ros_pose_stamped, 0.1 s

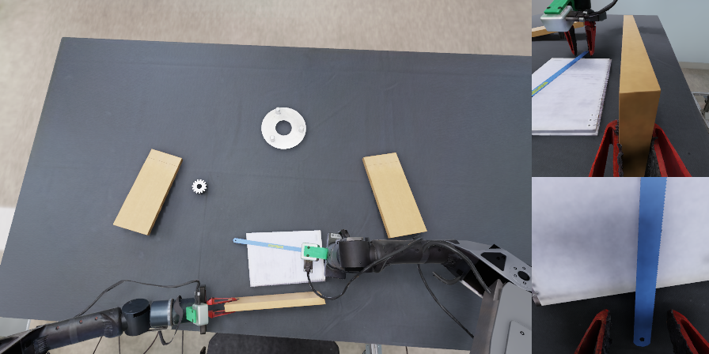R 294 -174 21, -1 4 -100, 99 -14 -1, 39. L 175 90 53, 7 -99 -16, -100 -7 -1, 16. Camera 310 -7 872, 24 1 -97, -1 -100 -1
right_pose: {position: {x: 0.2936, y: -0.1745, z: 0.0211}, orientation: {x: -0.756, y: -0.654, z: -0.012, w: 0.018}}
right_gripper: {position: 0.0385}
left_pose: {position: {x: 0.1747, y: 0.0896, z: 0.0531}, orientation: {x: 0.554, y: -0.522, z: 0.477, w: 0.440}}
left_gripper: {position: 0.0160}

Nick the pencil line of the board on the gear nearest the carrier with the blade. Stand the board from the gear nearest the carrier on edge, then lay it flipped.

right_pose: {position: {x: 0.2985, y: -0.1737, z: 0.0598}, orientation: {x: -0.754, y: -0.657, z: -0.017, w: 0.014}}
right_gripper: {position: 0.0396}
left_pose: {position: {x: 0.1737, y: 0.0917, z: 0.0473}, orientation: {x: 0.561, y: -0.524, z: 0.471, w: 0.435}}
left_gripper: {position: 0.0000}
